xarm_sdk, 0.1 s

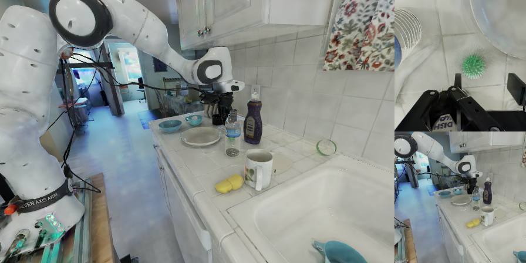R 716 -41 89, 15 -3 -99, 20 98 0, 60. Camera 217 -602 376, 46 80 -38, 85 -52 -7
arm.set_servo_cartesian([715.8, -40.9, 89.4, 179.8, 8.6, 168.3])
arm.set_gripper_position(584)

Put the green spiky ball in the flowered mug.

arm.set_servo_cartesian([727.5, -45.0, 80.6, 179.8, 9.3, 168.7])
arm.set_gripper_position(580)
